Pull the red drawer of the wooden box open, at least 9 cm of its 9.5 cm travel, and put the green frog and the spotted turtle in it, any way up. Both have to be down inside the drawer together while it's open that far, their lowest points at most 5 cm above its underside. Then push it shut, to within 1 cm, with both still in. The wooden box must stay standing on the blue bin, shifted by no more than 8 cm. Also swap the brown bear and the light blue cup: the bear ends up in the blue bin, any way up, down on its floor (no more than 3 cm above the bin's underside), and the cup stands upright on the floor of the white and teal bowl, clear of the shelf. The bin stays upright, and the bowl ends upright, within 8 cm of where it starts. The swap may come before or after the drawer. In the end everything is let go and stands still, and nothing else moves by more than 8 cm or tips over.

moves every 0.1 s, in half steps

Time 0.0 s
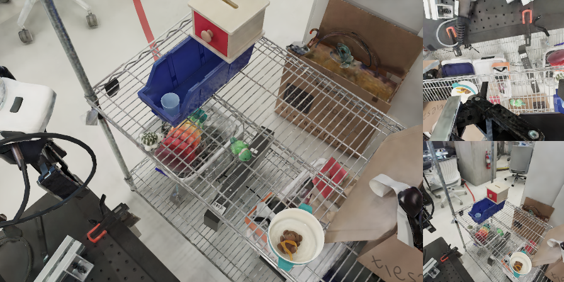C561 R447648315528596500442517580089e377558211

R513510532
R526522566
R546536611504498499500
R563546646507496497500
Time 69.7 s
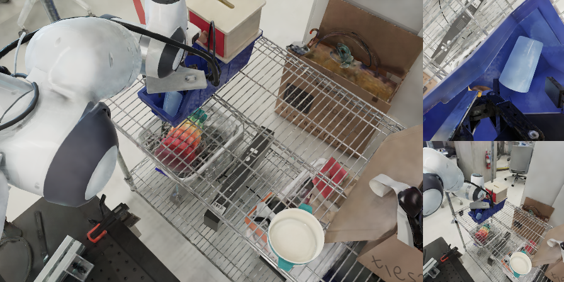C561 R476719409495600505401496485063e449596306

R501532502
R503534505
R503536505
R503534507
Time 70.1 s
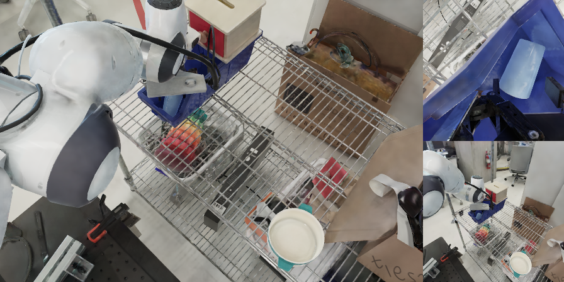C561 R476722409495600505401496484063e449597306

R502532509
R504530511
R504530511
R505526513
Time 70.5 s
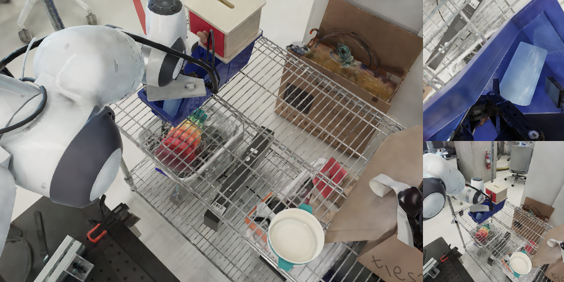C561 R475725408495600505401496484063e449598307

R505522513
R505518513
R507516516
R507516516
R507516516
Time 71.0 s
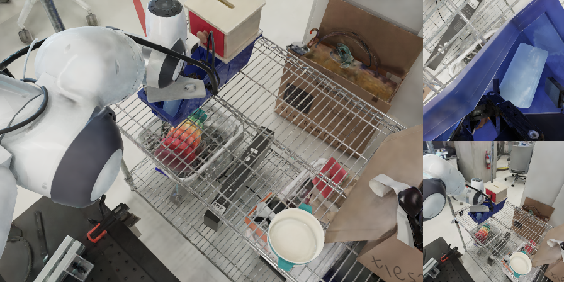C561 R475725408495600505401495484063e449599307

R507516516502498500460
R505516513502498500460
R504516509500498500460
R503512505500498500460
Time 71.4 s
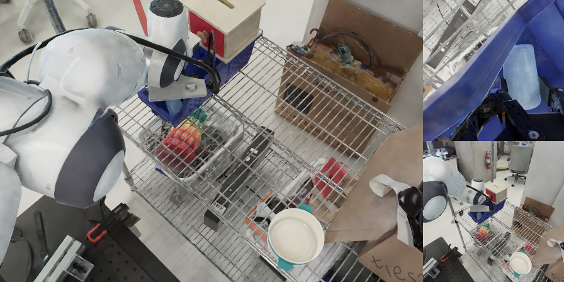C561 R476726410495600506401496485045e449601307

R500508500500498500460
R499508496498498500460
R499508496498498500460
R499508496
R499508494
R497508493
R497508493
R497508493
R497508493
R497508493
R497508493
R497508493
R497508493
R497508493
R497508493
R497508493
R497508493
R497508493
R497508493
R497508493
R495486495
R495466497
R493432494
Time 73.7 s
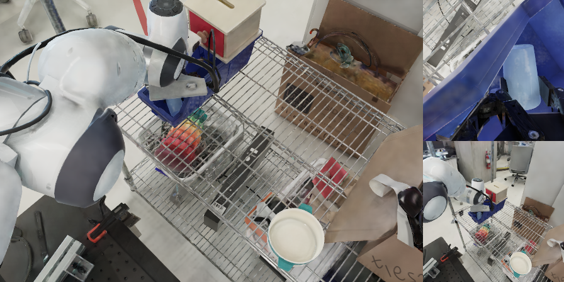C561 R476726411495600507401496484045e449601308

R492398492
R491370488
R488354483
R484360474497502503490
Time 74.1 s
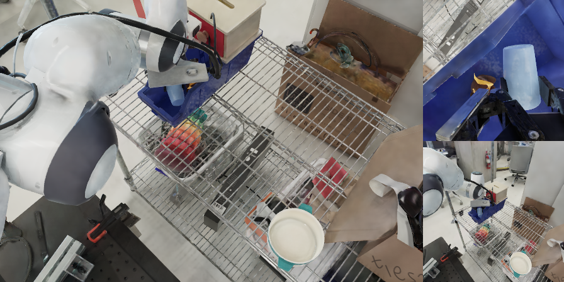C561 R477716413497600507401498483045e448596306

R480374463497506505490
R479390431494528507490
R479398403494550509490
R488412376492570506490
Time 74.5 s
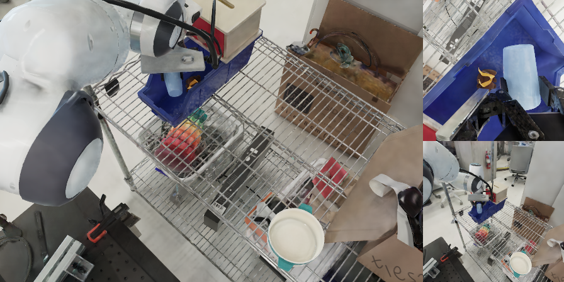C561 R478701410498600507400498495045e446585301

R496420357492584506490
R505434353495592505490
R509444356497594503490
R512458361498596501490
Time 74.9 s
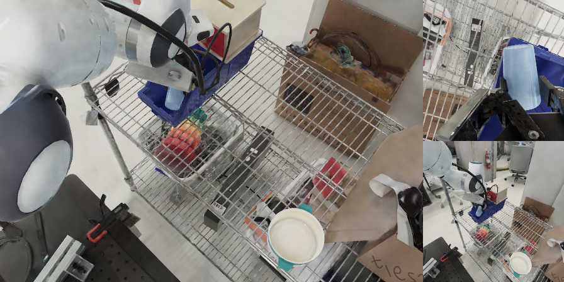C561 R482696394499600504407498537045e443574294

R512468367498596500490
R517478373500596500490
R520486379502598500490
R524494387502598500490
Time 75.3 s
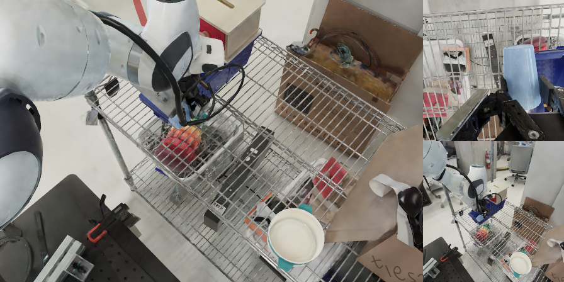C561 R488696381503600503429500570045e441568289

R527500391504598501490
R532506399504596501490
R533514403506594501490
R537522410506594499490
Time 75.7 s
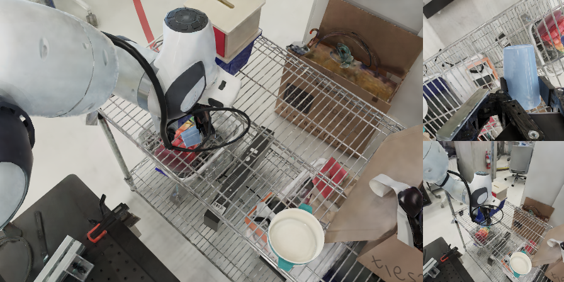C561 R499701366506600501472501596045e441566287

R540530417506592499490
R539540429506586499490
R538548441508578500490
R531556456506566501490
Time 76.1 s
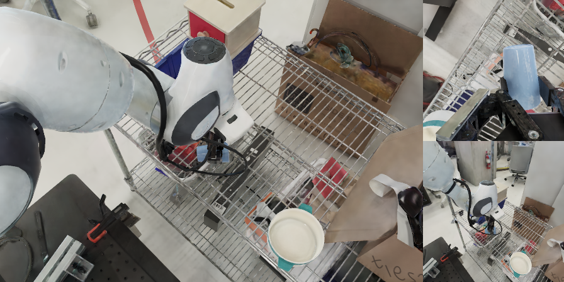C561 R508708357509600500511499599045e443568288

R527560465506556501490
R511564478505540503490
R502564490505528503490
R494562499505518503490
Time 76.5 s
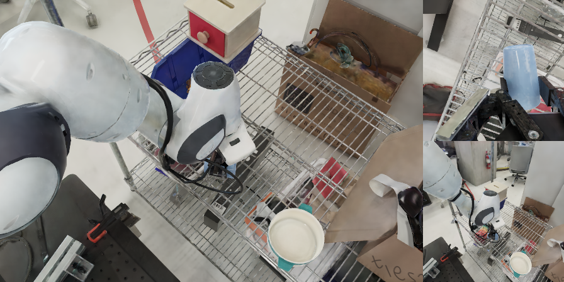C561 R511718353509600499527498596045e445574292

R491558502503512503490
R491546504505510503490
R488536506505510505490
R488520506505510505490
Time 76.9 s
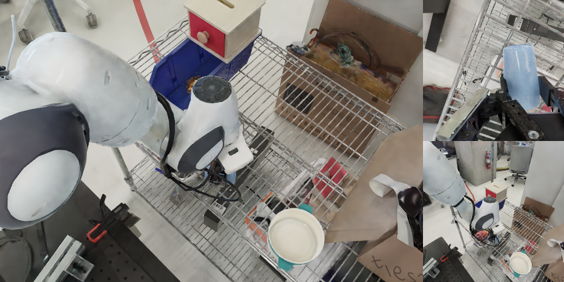C561 R512727352510599499527498596045e447579296

R488508506505510505490
R487502503505510505490
R485502501505510505490
R485502501505510505490
R485502501505510505490
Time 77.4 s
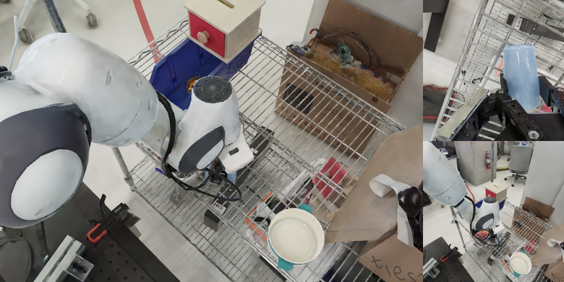C561 R512727353510599499528498596045e448580297

R485502501505510505516
R485502501505508505516
R486502499503506505516
R490500498501504502509
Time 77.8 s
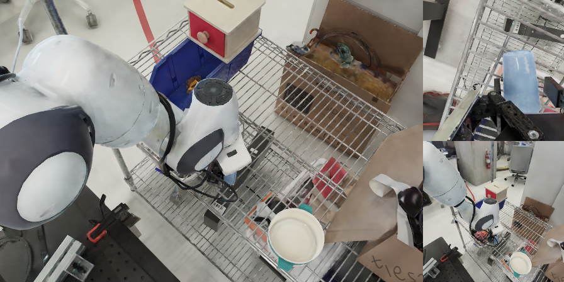C561 R511728354508600501531497595060e448580296

R497494495
R501488494
R501488494
R499488494
R499490496
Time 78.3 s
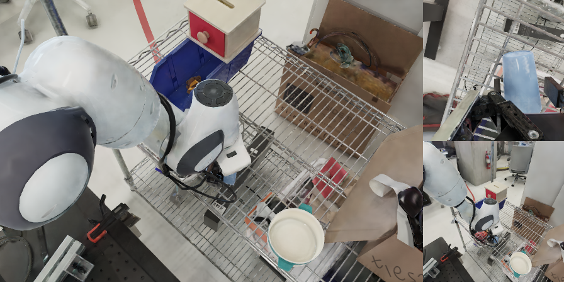C561 R511729354508600501532496595061e448580296

R499490496
R499492496
R499496496
R499498496
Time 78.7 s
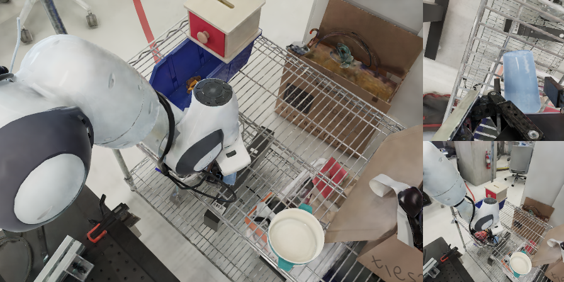C561 R510727353508600501532496595061e448579296

hold
hold
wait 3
R500502500502496517507
R500504500505494532507
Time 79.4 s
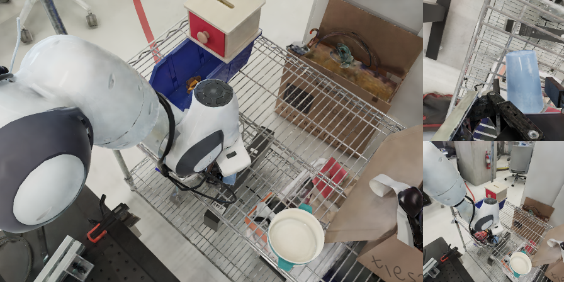C561 R510728353508600501532497595062e448579296

R503504503510492545505
R512500509513492552500
R517500514516494555500
R514506520516494555500
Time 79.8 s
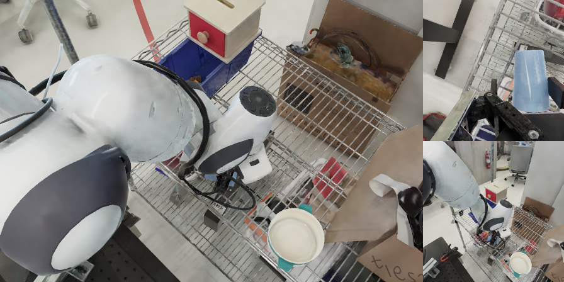C561 R509726350485599503529502596067e458580289

R511516525518494554500
R508522528518494554500
R509524531518494554500
R511522531518494554500
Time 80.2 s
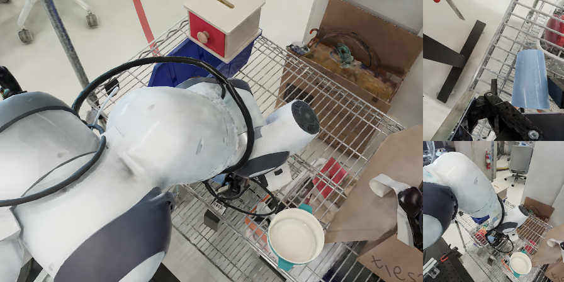C561 R509726349457590507525504597067e469588284

R516520530519496552500
R518520531521498550500
R518518529519498543500
R518518527518500537500
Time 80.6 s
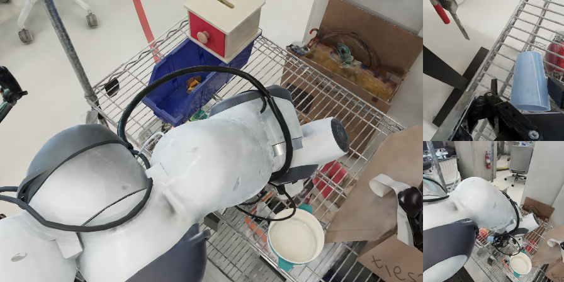C561 R509727350438578511522504598067e477600281

R518516527515500526500
R516514526512502517500
R513510524510502510500
R512506521506502508500
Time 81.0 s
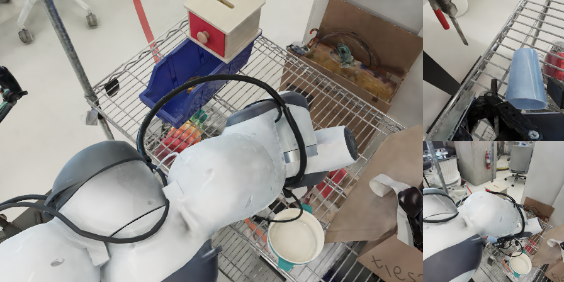C561 R510728351433573513521502598067e480608281

R510504517507502506500
R509504512505504505500
R510506509505504505460
R509504506503504503460
